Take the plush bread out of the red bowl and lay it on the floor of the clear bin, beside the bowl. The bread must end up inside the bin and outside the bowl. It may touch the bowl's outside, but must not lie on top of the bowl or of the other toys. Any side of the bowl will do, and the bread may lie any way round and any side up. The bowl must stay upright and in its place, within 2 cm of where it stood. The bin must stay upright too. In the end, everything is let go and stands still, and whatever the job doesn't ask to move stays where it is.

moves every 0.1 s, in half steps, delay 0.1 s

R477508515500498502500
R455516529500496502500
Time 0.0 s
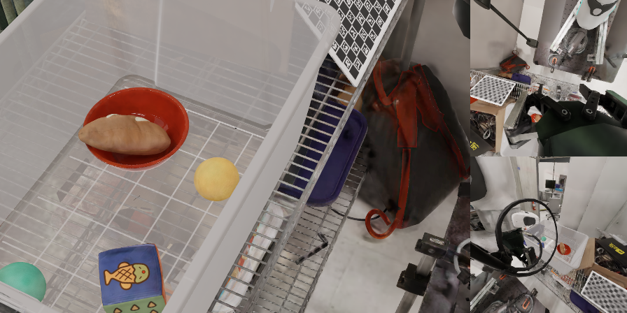C552 R559622355518598508482511402088e647530290

R430524544499492504500
R416528556499490504500
R419526554499490504500
R416526558499488506500
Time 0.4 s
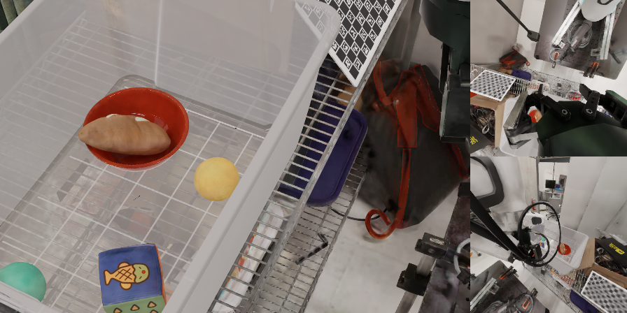C552 R551625359516598509484512402088e641528293

R416524558499486506500
R412524559499486508500
R432516546497488506500
R430518546497488506500
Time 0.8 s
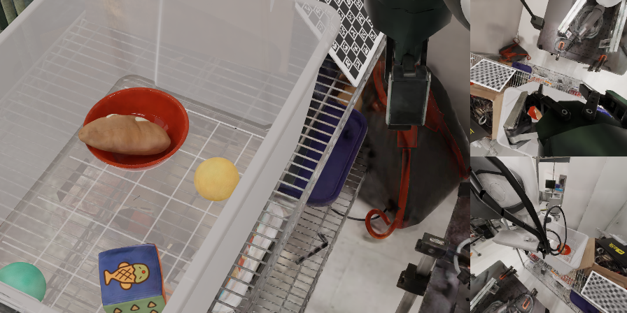C552 R540629366512599511490512401088e631528299

R424520547497488508500
R415522553496486510500
R430518544497488508500
R428520545497488508500
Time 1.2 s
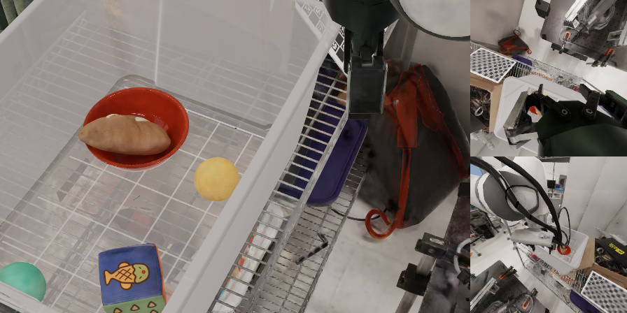C552 R531632372509599511495511401088e622528304

R423522549499486508500
R415524553498484510500
R430520544499488508500
R428524545497488508500
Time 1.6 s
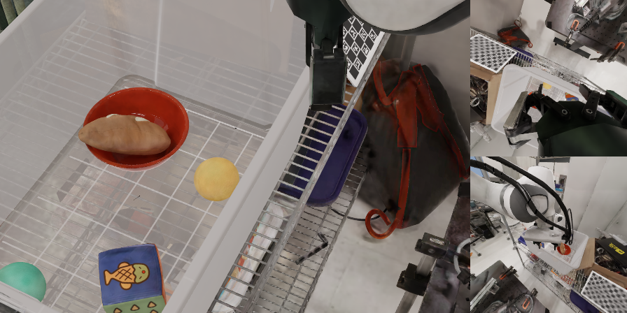C552 R522635378505599511501511401088e614530309

R423526549499486508500
R414528555498484510500
R432522546499488508500
R431526550499488508500
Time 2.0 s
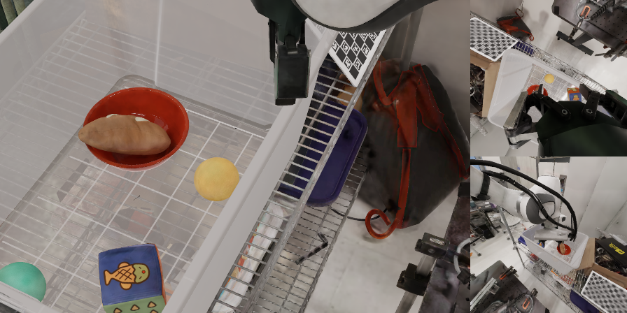C552 R513639383502599511506511401088e607533313

R427528553498486510500
R418532558498484512500
R434524548499488508500
R431530550499488508500
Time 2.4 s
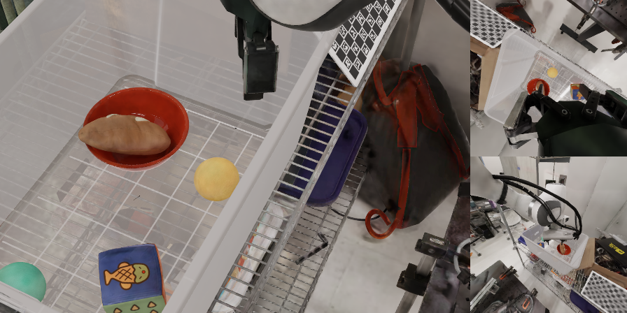C552 R503644389497599511512511401088e598537318

R425532549498486510500
R417536554498484512500
R432528544498488510500
R430534546499488508500
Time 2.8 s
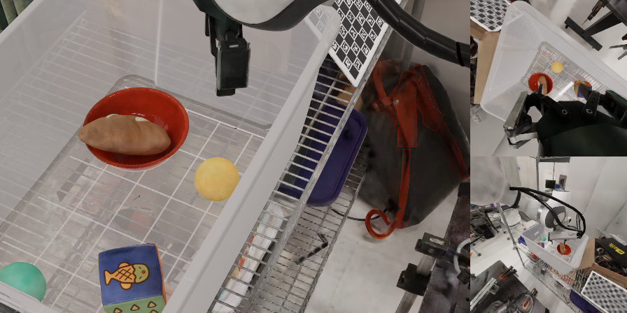C552 R494648395493599511517512402088e591543322

R426538547499488508500
R415544549498486510500
R431536542498490510500
R430544544498490510500
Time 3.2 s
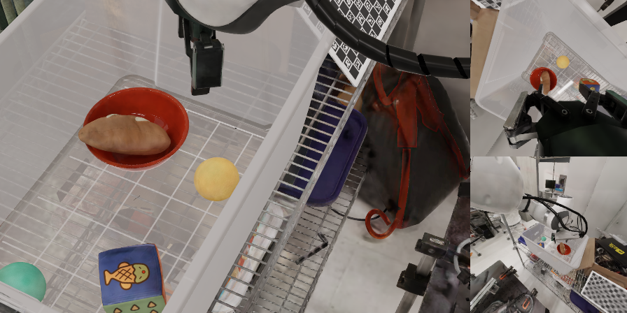C552 R486654400490599510522512403088e585549327

R430548544498490510500
R428548543498490510500
R433554542499490508500
R437554539499492508500
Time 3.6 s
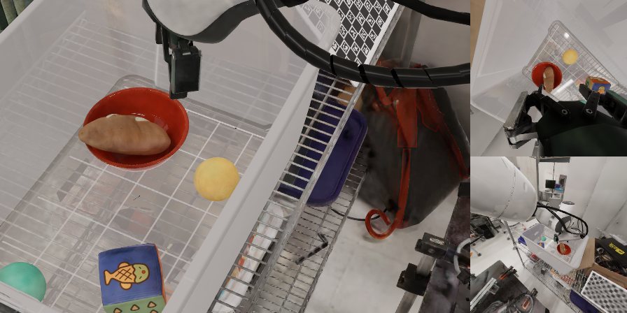C552 R479661405488599510525513404088e579557332

R444550534499494506500
R455536525499496506500
R464528521499498506500
R471524516499498506500
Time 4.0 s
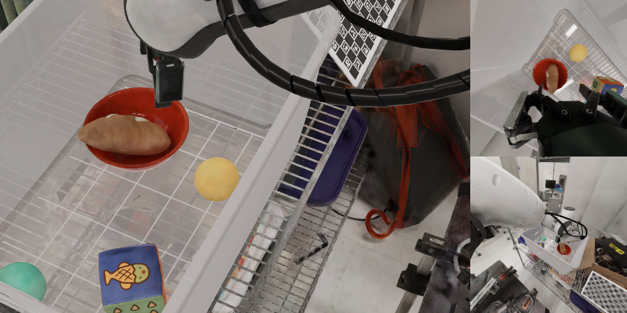C552 R473669409487599510527513405088e574566336

R475520514497498506500
R480518513497498506500
R480516511497498506500
R482516509499498506500
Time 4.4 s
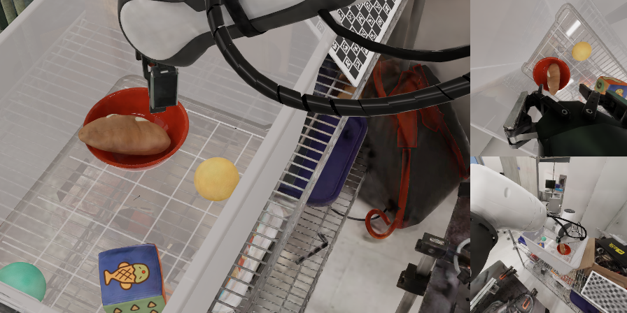C552 R471673410487599510527513405088e572569337

R483516507499498506500
R485516508499498506500
R487512506
R487506506
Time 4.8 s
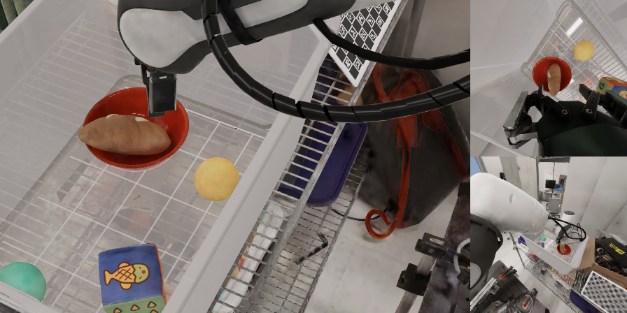C552 R470676410486599510527513405088e571571338

R487500506
R487496506
R489496504
R489496504
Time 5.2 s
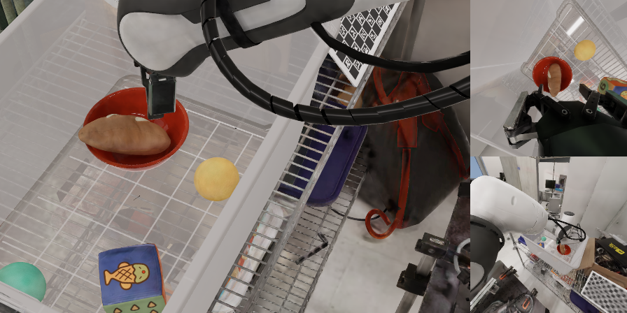C552 R470676410486599510527513405088e571572338

R491498505
R495500503
hold
hold
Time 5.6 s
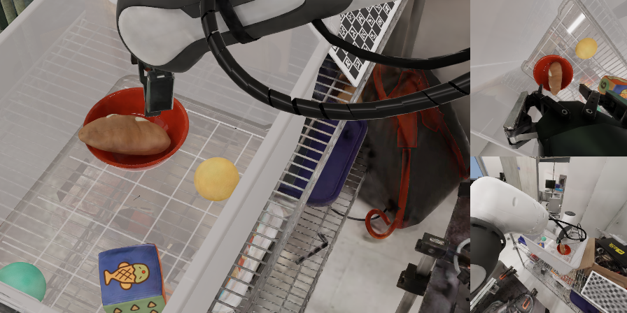C552 R469676411484598509527513405088e571572339

hold
hold
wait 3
R489522502500500500488
R479544505502498502488
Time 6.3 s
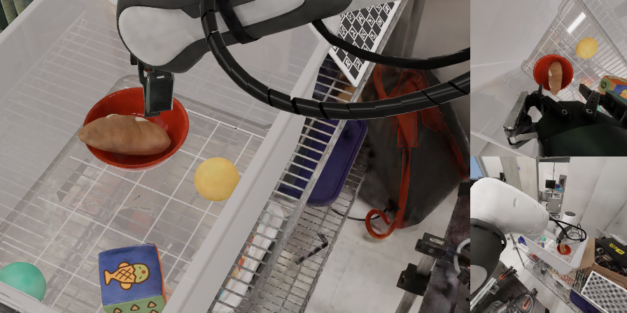C552 R469676411484598509528513405087e571573339

R468572507503498505490
R462590510505498509500
R468578511505498507500
R470578511503500505500
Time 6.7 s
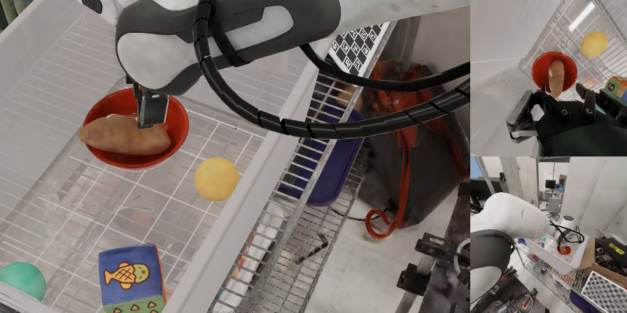C552 R466685411481598510528515405076e569579340

R470574513503500505500
R471570514
R471568514
R476558510
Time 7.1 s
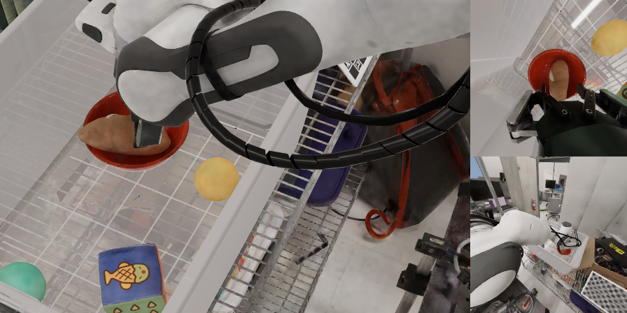C552 R463696412480597511528517405076e566588342

R478546511
R482532509
R485522508
R489508504500500500460
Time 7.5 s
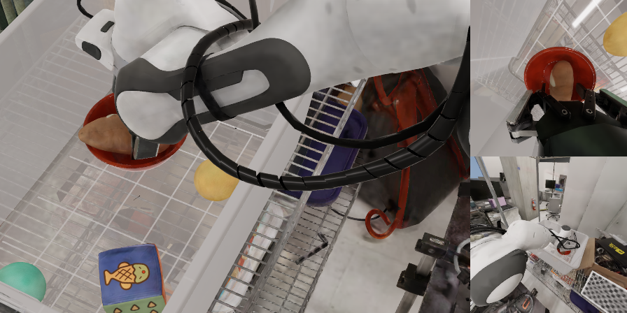C552 R461704414479597511528517405076e565596343

R494498501500500500460
R496494499500500500460
R498494498500500498460
R501494496500500498460
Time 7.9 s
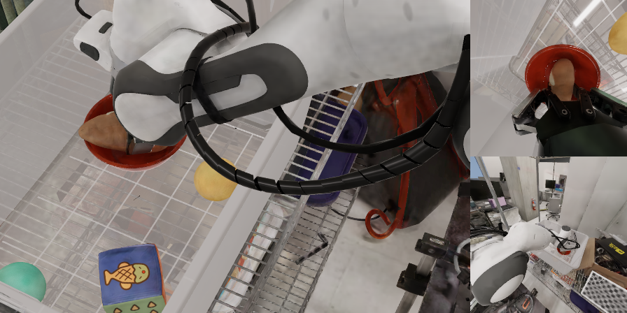C552 R460704414478597512528518406049e565598343

R503494494498500498460
R503486494498500498460
R503478494498500498460
R503458494
